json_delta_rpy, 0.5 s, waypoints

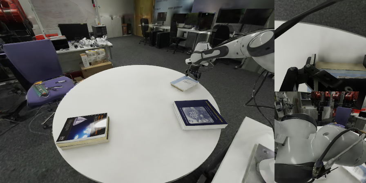R 617 -498 7, 6 -3 -100, -99 9 -6, 87. Camera 228 464 562, 63 -50 -60, -64 -77 -3

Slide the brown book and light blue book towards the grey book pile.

{"arm": {"position": {"x": -3.5, "y": -1.5, "z": 7.0}, "rotation": {"roll": 0.1, "pitch": 0.7, "yaw": -0.3}}}
